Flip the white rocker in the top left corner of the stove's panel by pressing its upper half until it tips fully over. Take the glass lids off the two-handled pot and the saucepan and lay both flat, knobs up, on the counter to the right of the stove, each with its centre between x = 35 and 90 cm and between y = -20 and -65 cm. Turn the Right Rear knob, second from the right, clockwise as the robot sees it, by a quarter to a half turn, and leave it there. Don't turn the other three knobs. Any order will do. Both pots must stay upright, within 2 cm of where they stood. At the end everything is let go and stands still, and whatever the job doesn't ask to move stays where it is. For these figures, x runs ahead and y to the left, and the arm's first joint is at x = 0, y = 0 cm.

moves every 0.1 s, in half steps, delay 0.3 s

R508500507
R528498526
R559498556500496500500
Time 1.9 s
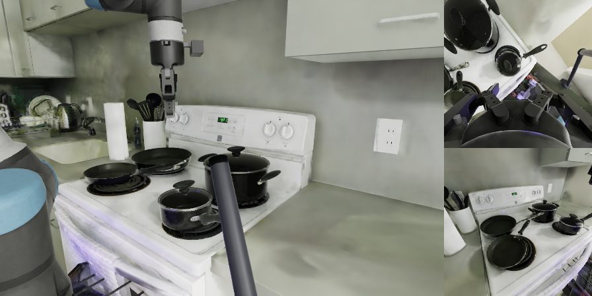C514 R471520406501600500517500401085

R594504594500494500500
R627516635500490500500
R649534675500488500500
R664560709499486502500
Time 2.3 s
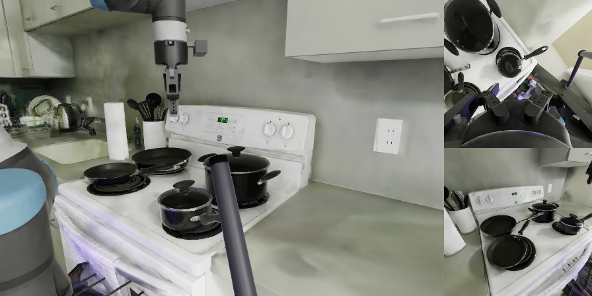C514 R475519410501600500517500402085

R627556670499490502500
R625580687499490502500
R615604695499490502500
R610626708500488500500
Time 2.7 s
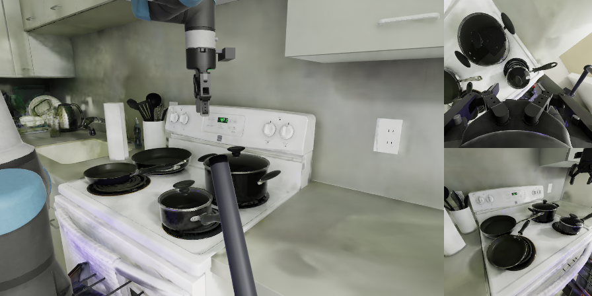C514 R491522427501600500522500402085

R582606665500490500500
R568612657500492500500
R551604635500492500500
R537590610
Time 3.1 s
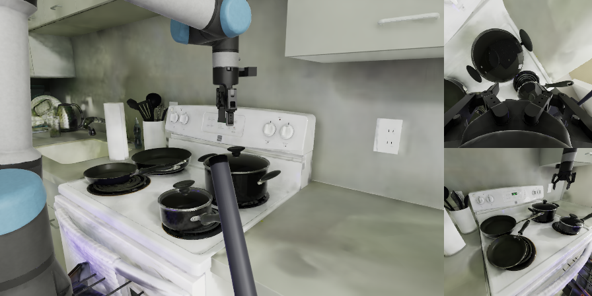C514 R505533450500600500526500403085

R525566577
R514542546
R507524525
R502514512
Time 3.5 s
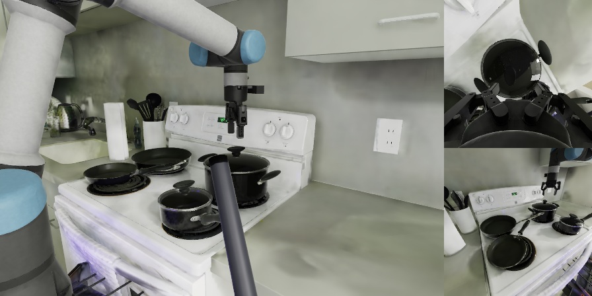C514 R513546468501600500529500404085

R500508506
hold
hold
R498496495
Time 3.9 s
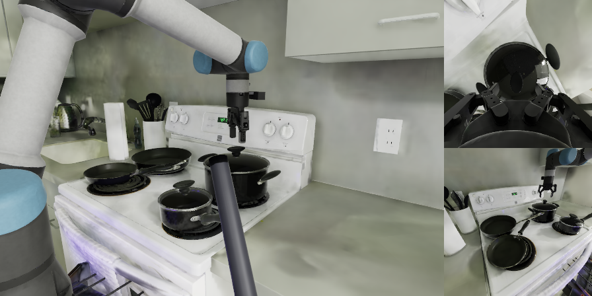C514 R514549471501600500530500405085

R498496495
R500496496
R498496495
R500496496
R499498497
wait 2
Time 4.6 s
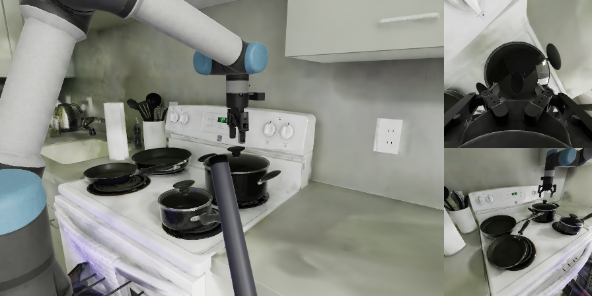C514 R514549471501600500530500405085

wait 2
R500512500499500502469
R501524503499500502469
R501536503500500500469
R501546503
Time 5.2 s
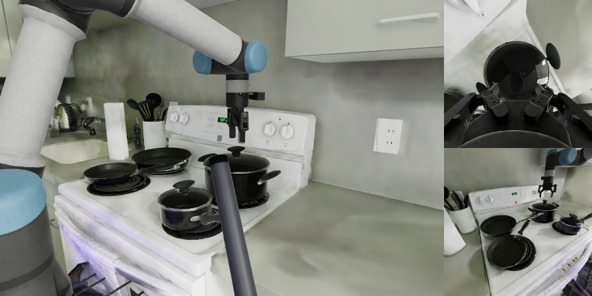C514 R514549471500600500530500405085

R501552503500500500479
R500552504500500500494
R500550504
R500544504
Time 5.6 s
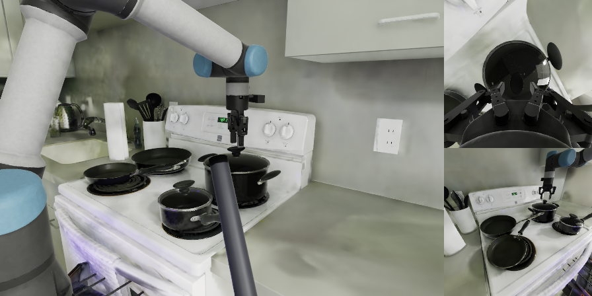C514 R514552471500600500530500405057

R499534504499500502460
R499524504499500502460
R499516504499500502460
R499512502
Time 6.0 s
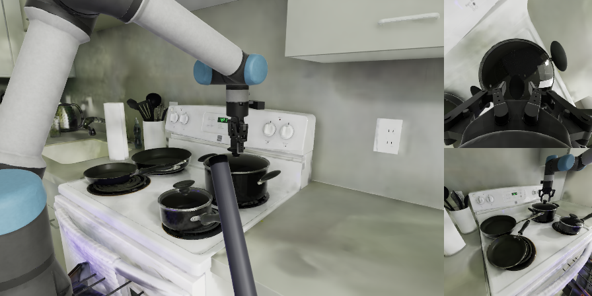C514 R514557471500600500530500405054

R499510502500500500460
R499504502500500500467
R499490502500500500467
R499478502500500500467
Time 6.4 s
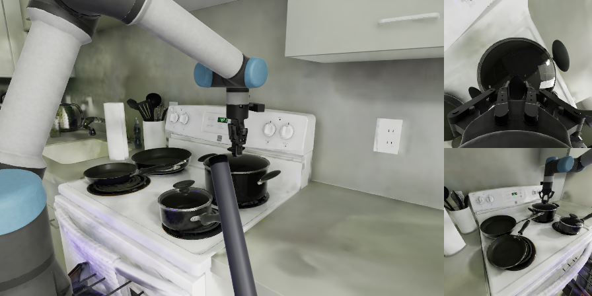C514 R514558471500600500530500405033

R499466502
R499456502
R501446503
R501442503
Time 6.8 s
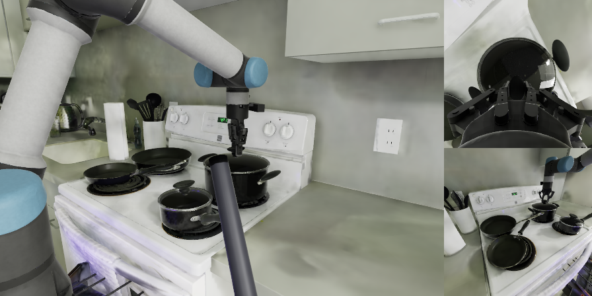C514 R514558471500600500530500405033

R500446504
R502458505
R502468505
R502476505
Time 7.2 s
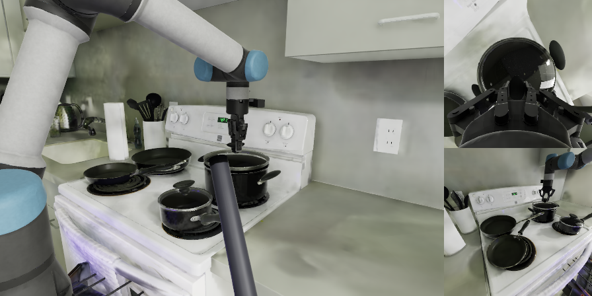C514 R513553471499600499530499405033

R502482505
R502484505
R501486503
R501490503
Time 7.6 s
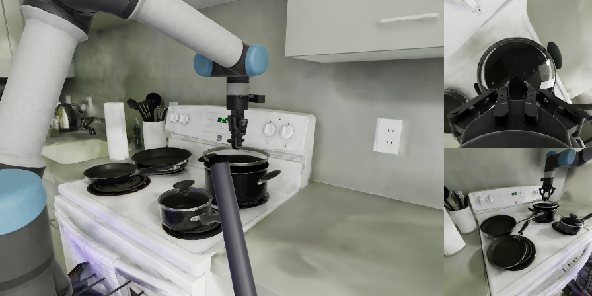C514 R513550471499600499530499405033

R499494502
R500498500
hold
hold
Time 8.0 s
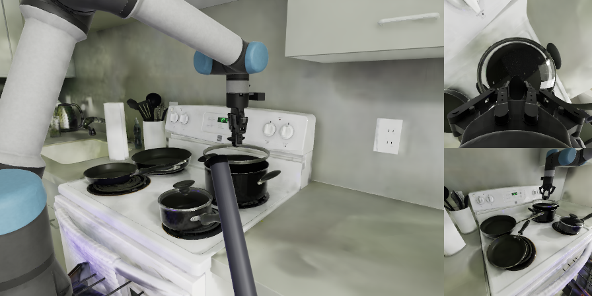C514 R514549472500600500530500405033

R500504500
R500504500
R500504500
R500504500
R500504500
R500504500
R512500470
R538494395
R562486292
R557486305
R557484236500504500490
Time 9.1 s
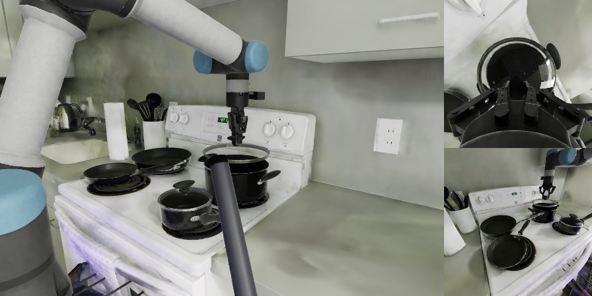C514 R514548471500600500530500405033

R538490295
R523494251
R505500243
R499502295
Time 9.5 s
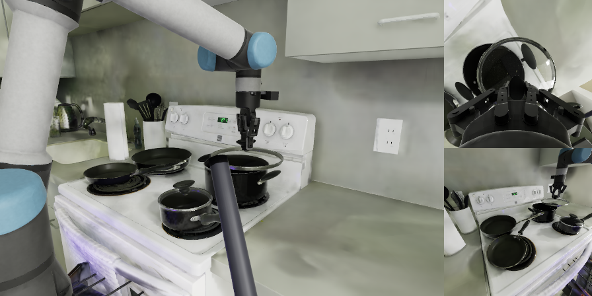C514 R521547447500600500530500404033

R490504328500504500490
R490504390
R492502434
R495502464
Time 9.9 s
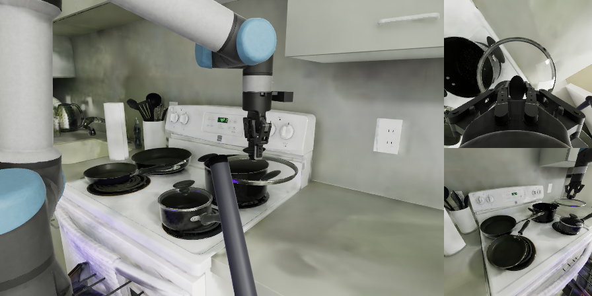C514 R523547419500600500528500404033

R497500481
R497500490
R500498496
R499498497
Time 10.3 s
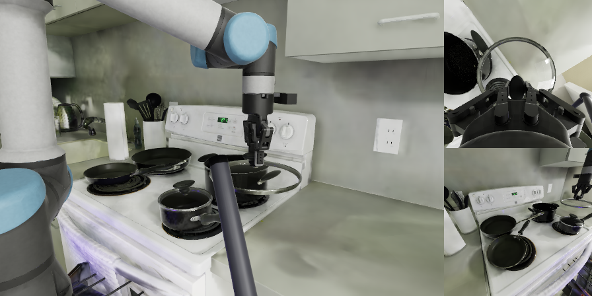C514 R522547409499600500527500404033

hold
hold
R522506494
R582522468
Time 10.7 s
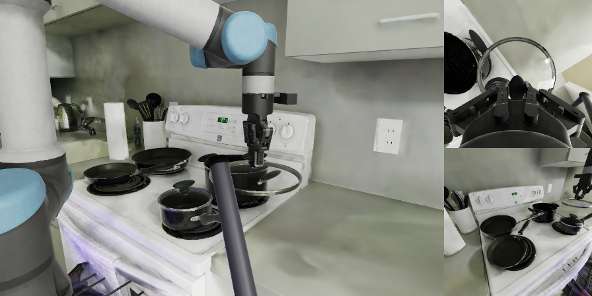C514 R522547408500600500527500404033

R664548424
R749582365
R718574377
R665560401
R691584359500502500490
R721616305
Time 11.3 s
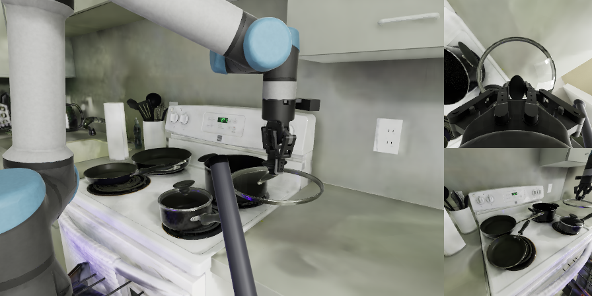C514 R538552401500600500527500404033

R690604329
R642582363
R641600337500504500490
R637610320
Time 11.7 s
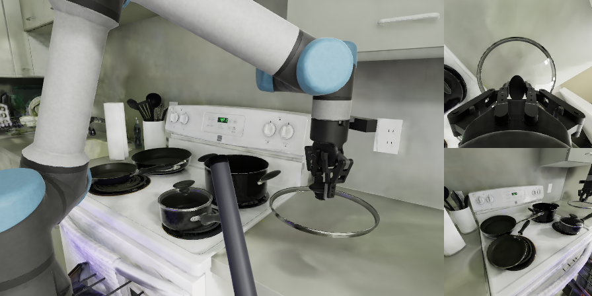C514 R561561384500600500526500404033

R613594349
R593584365
R559556412
R537536446
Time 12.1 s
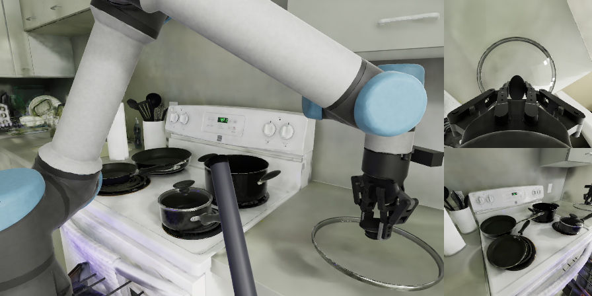C514 R579573365500600500525500403033

R520522471
R512512486
R507506494
hold
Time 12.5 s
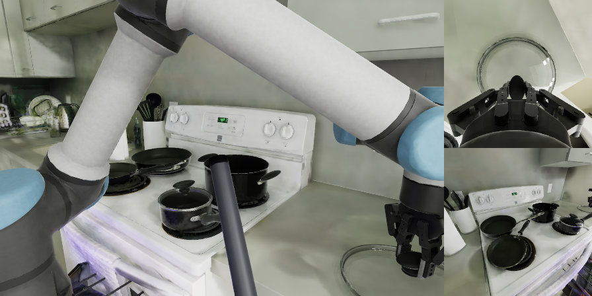C514 R588580352500600500525500403033

R499500504
R498498506
R498498506
R496498505
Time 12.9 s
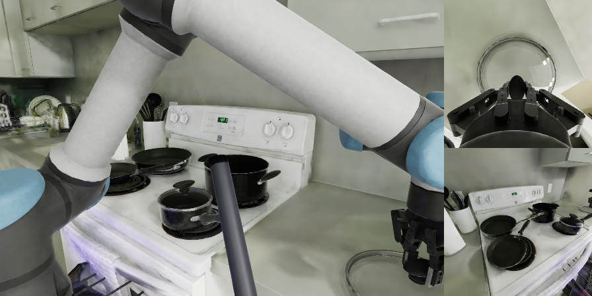C514 R589582350500600500525500403033

R496498505
R497498503
R497496503
R499496502
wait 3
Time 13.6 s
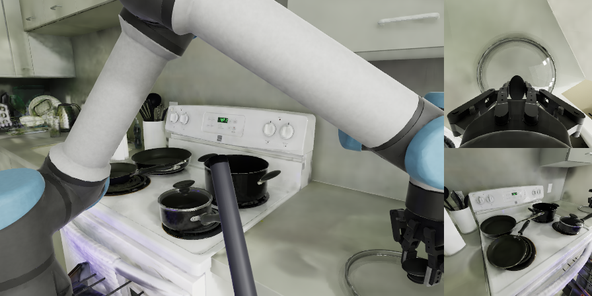C514 R589582351499600500525500403033

R500508500
R500516500
R500522500
R500520500
R498518499
R498514499500500500529
R498512499500500500529
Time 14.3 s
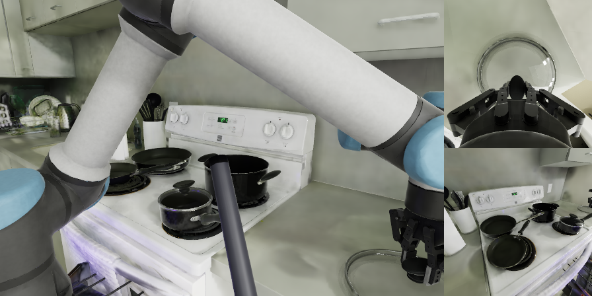C514 R589582351500600500525500403033

R500512500500500500529
R501510498500498500529
R501496498502498501527
R498484499502498501512
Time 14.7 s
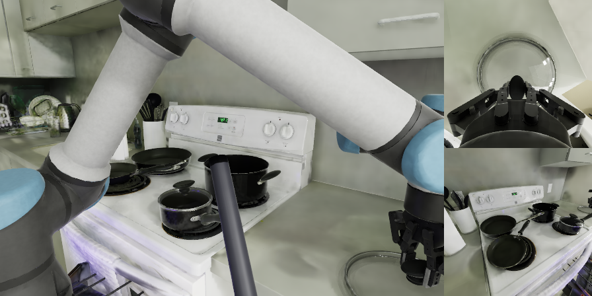C514 R589583351500600500525500403033

R498472499
R500460500
R501450498
R503458499
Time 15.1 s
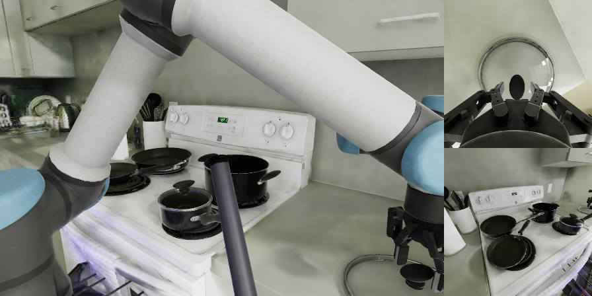C514 R589583351500600500525500403061

R503468499
R503478499
R503484499
R503488499
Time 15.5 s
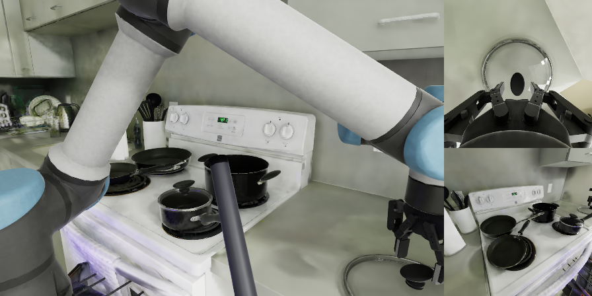C514 R588579351500600500526500403061

R503490499
R503492499
R501496498
hold
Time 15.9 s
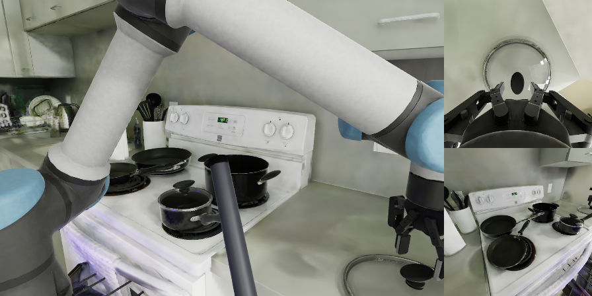C514 R589577351500600500526500403061

hold
hold
hold
R487496521
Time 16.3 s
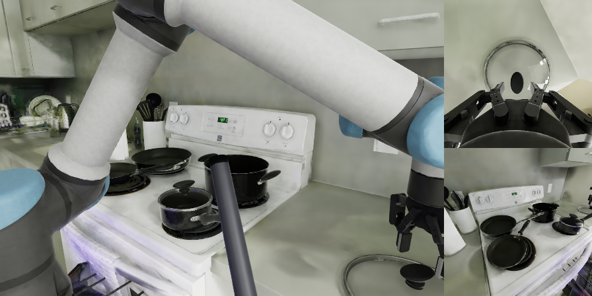C514 R589576351500600501526500403061

R453480578499496502500
R398456657499490502500
R321432740499484502500
R337442710500486500500
R369458658500488500500
R316454682500486500500
R354466637500488500500
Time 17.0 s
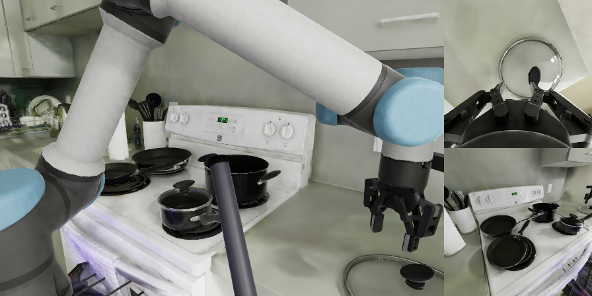C514 R576570370500600501529501404061

R267456686500482500500
R308468645500486500500
R226466670500480500500
R283476626500484500500
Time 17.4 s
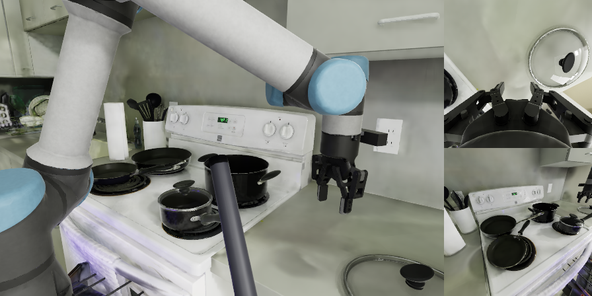C514 R560566387500600501534500406061

R216480631499480502500
R279490592499486502500
R230496587497482501500
R293502559497486501500
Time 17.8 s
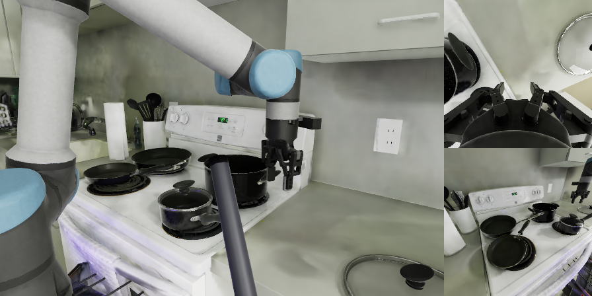C514 R533561406500600501540500409061

R263508547498484499500
R269514532500486500500
R300516520500488500500
R354514510500490500500
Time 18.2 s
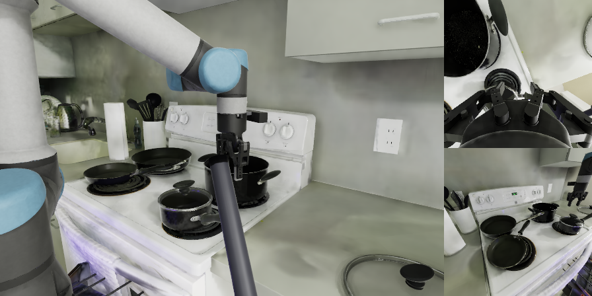C514 R504559417500600500546500411061

R408512504500494500500
R450508501
R474506500
R487506499
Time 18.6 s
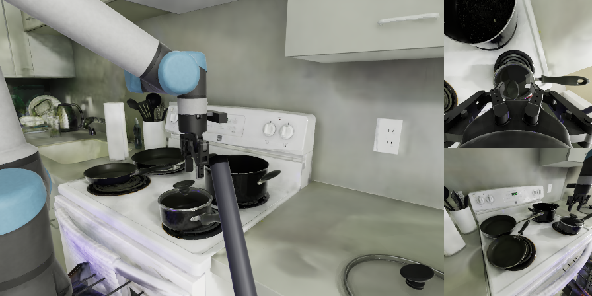C514 R481561421500600500551500414061

R492504499
R496504500
hold
hold
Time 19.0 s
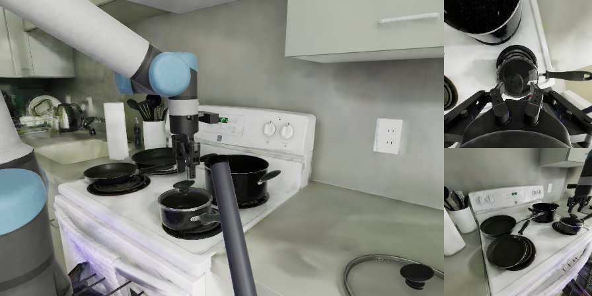C514 R477561421500600500552500415061

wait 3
R501512498499502502493
R501524498499502502493
R499536497500504500493
R499544497
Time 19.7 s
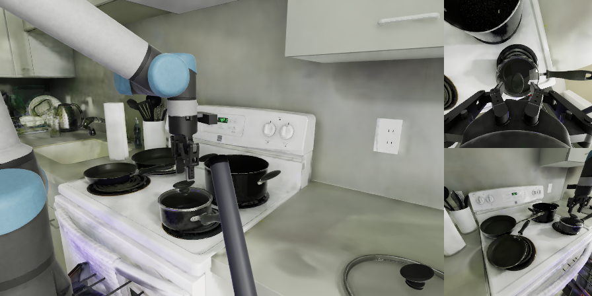C514 R476561421500600500552500415061

R499548497500504500500
R499550497
R497548497500506500500
R499538497500504500460
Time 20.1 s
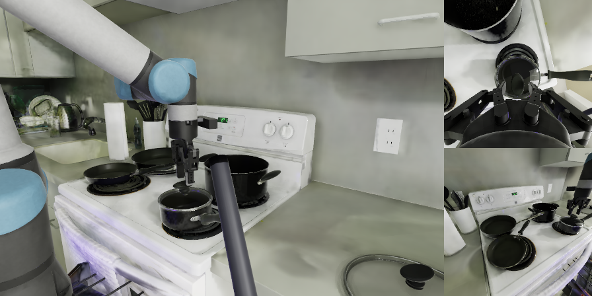C514 R476565421500600500551500414054

R499526497500502500460
R499514497500502500460
R499508497
R501504498500500500460
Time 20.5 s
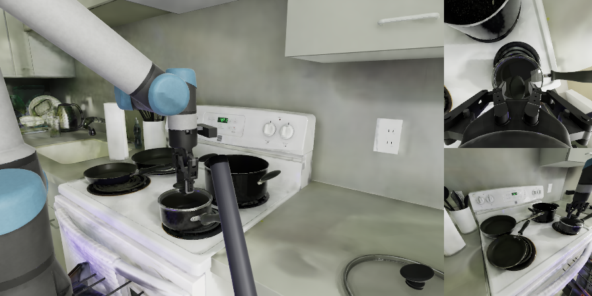C514 R476570420500600500550500413054

R501502498499500502468
R501490498499500502470
R500476500500500500472
R500464500500500500472
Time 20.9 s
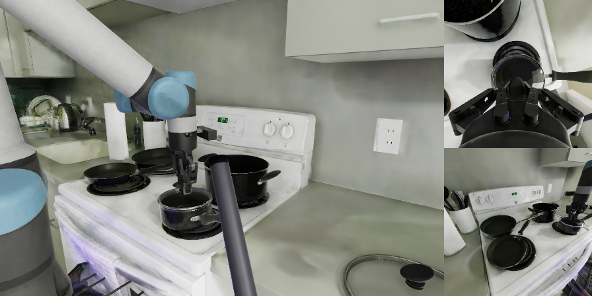C514 R476572420500600500549500413029

R501454503500500500472
R503448503
R503444503
R503454503
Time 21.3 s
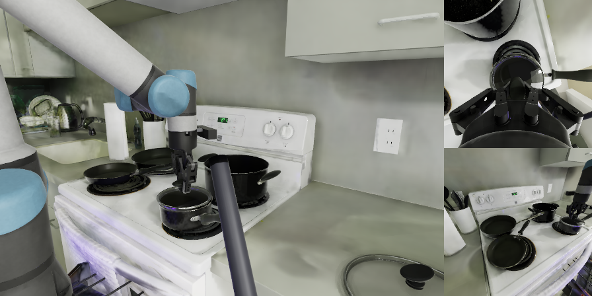C514 R475570420499600500549500413028

R503452503
R503452503
R503448503
R503446503
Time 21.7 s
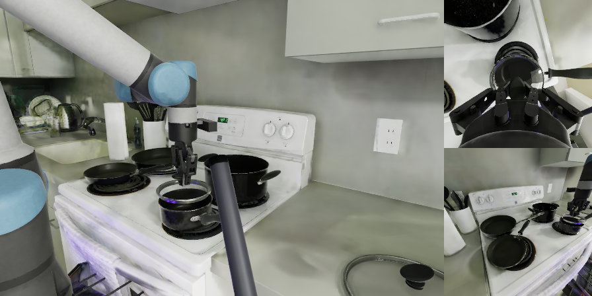C514 R475565420499600500549500413028

R502444501
R502442501
R502452501
R501464503
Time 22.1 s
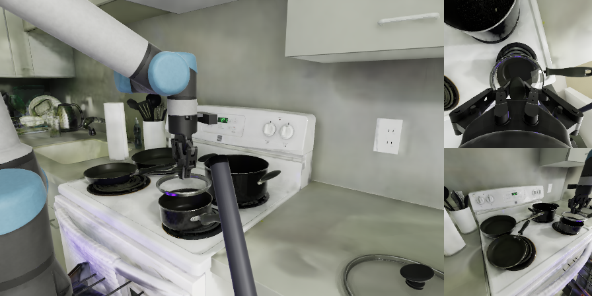C514 R475560420499600499549500413028

R503476503
R503484503
R503488503
R503490503
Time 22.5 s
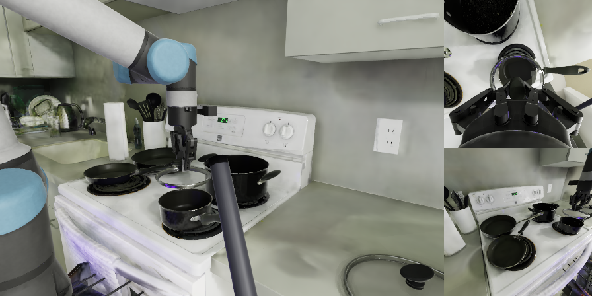C514 R475555420499600499549500413028

R501490503
R502494501
R500496500
hold
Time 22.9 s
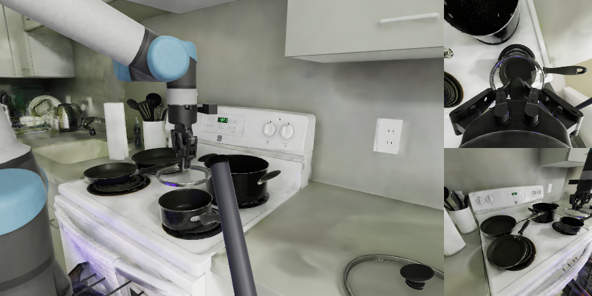C514 R476554420499600500549500413028

hold
hold
hold
R517506500
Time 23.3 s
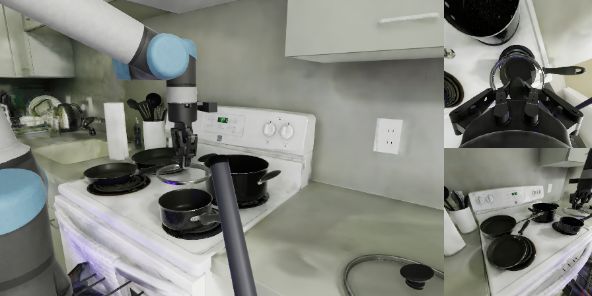C514 R476553420500600500549500413028

R563514499
R633530496
R710552481
R779580460
R736572460
R763596432
R692576442
